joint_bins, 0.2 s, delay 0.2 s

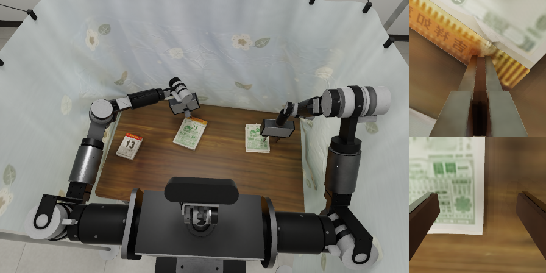R joints -132 -96 -94 109 15 30 -10, 482 -333 48, 0 0 -100, -3 -100 0, 55. L joints -7 94 23 -56 -113 64 112, 618 92 34, 4 -18 -98, -22 96 -19, 0. Camera -92 -7 1182, 45 1 -89, 4 -100 1

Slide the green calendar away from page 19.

129 131 132 126 118 130 138 242 128 126 128 127 128 128 129 0
